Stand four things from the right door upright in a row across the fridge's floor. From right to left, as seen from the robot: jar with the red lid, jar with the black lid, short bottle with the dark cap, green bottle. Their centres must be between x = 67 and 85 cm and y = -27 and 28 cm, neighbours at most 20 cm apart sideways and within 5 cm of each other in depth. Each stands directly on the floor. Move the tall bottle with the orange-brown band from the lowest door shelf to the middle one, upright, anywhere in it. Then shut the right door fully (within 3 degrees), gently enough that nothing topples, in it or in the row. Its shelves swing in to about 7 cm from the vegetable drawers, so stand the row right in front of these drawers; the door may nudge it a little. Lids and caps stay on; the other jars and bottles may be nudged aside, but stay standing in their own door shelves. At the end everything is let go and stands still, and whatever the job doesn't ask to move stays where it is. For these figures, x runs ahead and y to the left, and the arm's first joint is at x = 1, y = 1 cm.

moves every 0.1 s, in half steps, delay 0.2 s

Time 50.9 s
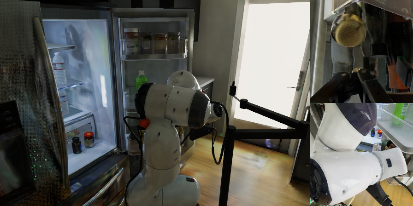C520 R528642540454554570417500445040e511557398

R474532546500494500500
R481524539
R488516529
R492510519
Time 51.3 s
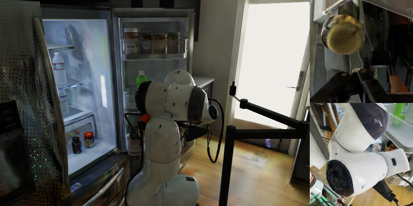C520 R524646546452554569418500443040e511557406

R497504512
R497502510
R495502508
R495502508
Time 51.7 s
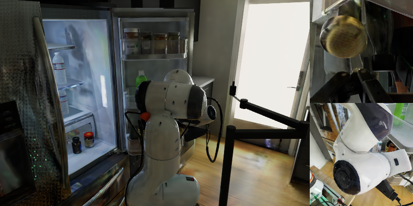C520 R523648548452554569418500443040e510557409

R496504506
R496504504500498500460
R498502502500498500460
R500500500500498502463
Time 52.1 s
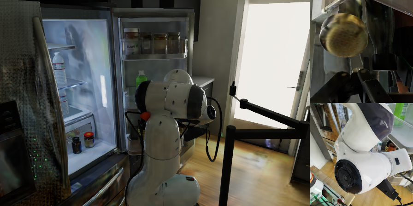C520 R522648549451554569418500442039e510557409

R502500498500500502468
R502500498500500502468
R500500498500500502468
R495488490498500500490
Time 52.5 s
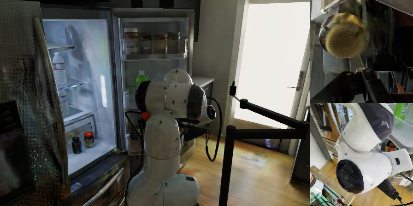C520 R522648549451554569418500442032e510557410

R491474483494500498490
R491474483
R491474483
R491476485
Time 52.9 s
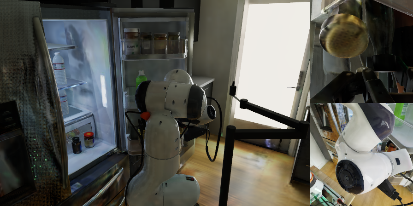C520 R522648549451554568419500442032e510557410

R493478487
R493480487
R493480487
R493482489
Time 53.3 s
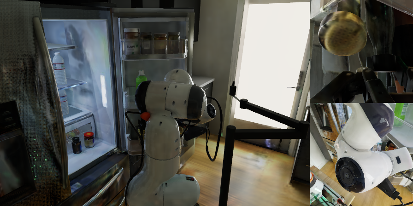C520 R522647548451555568419500441032e510557409

R495488490
R499496490
R501502492
R502506496
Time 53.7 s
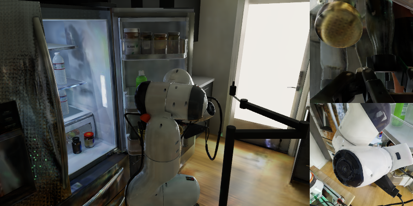C520 R521644547451555568419500442032e510557406

R502506500
R504504502
R504504502
R504504502
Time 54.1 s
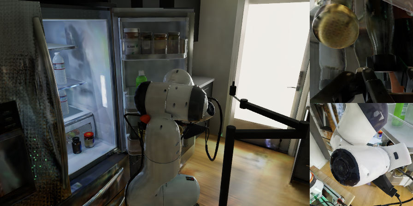C520 R521645546452556568418499442032e510557405

R504504502
R504504504
R502502504
R502502504
R502502504
R502502504
R502502504
R500502504
hold
R500498504
R500498504
R502496504
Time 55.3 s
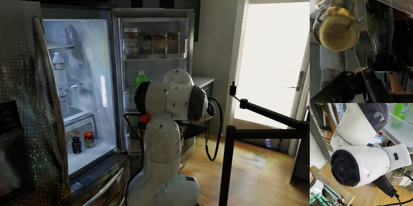C520 R521645546452556567418499442032e510557406

R500496502
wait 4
R501486492508504503490
R503470484513510507490
R504454476519518512490
R505442464525522514490
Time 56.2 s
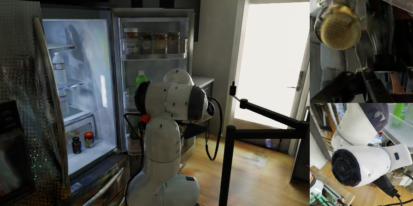C520 R521645547452555568418500443032e510557405

R504436452527524514490
R500434446527526514490
R501434442527526514490
R499438440529524514490
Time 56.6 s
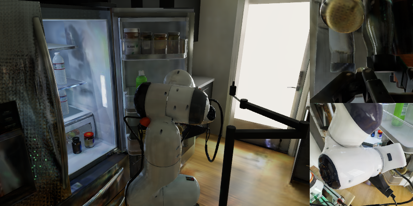C520 R523638546456545578413500451032e510557399

R499452434531520515490
R502466428531518515490
R504478424533516515490
R504482422535514515490
